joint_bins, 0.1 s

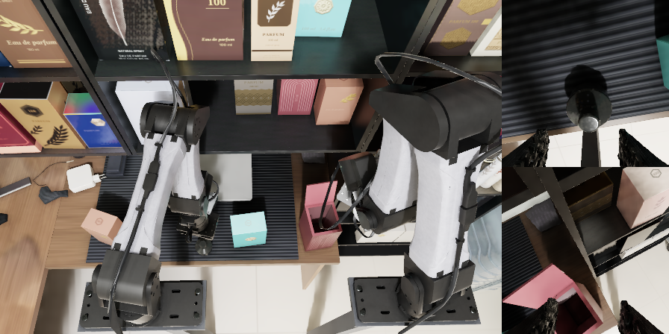R joints 20 122 13 48 23 46, 259 -214 354, 56 -23 -79, -51 -86 -11, 43. L joints -10 175 62 26 -2 3, 246 186 108, 4 1 -100, -23 -97 -2, 48. Camera -88 49 1132, 47 -1 -89, -2 -100 0

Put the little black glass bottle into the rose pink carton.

112 117 128 118 123 122 116 128 128 128 128 128 128 130
